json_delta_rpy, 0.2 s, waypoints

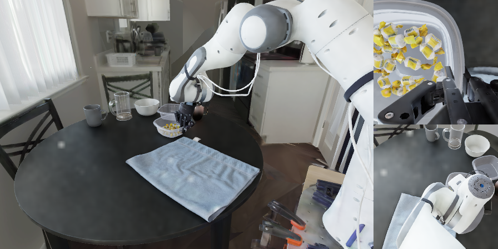R 710 -225 38, 26 -3 -97, -96 12 -26, 15. Camera 133 572 507, 52 -75 -41, -82 -57 0

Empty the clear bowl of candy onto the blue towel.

{"arm": {"position": {"x": 1.7, "y": -0.2, "z": 0.6}, "rotation": {"roll": 0.0, "pitch": -0.5, "yaw": -0.3}, "grip": 0.01}}
